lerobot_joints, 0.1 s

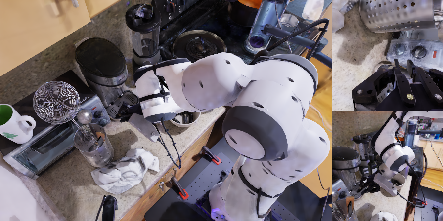R joints 15 0 -10 -148 120 154 -46, 519 78 138, 64 44 -64, 60 23 76, 24. Camera 65 303 1013, 34 -37 -86, -73 -68 1
{"j1.pos": 15.2, "j2.pos": 0.0, "j3.pos": -10.5, "j4.pos": -148.1, "j5.pos": 120.5, "j6.pos": 153.8, "j7.pos": -45.7, "grip.pos": 27}

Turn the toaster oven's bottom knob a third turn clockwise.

{"j1.pos": 15.9, "j2.pos": 0.8, "j3.pos": -9.8, "j4.pos": -148.5, "j5.pos": 134.5, "j6.pos": 152.8, "j7.pos": -55.3, "grip.pos": 27}
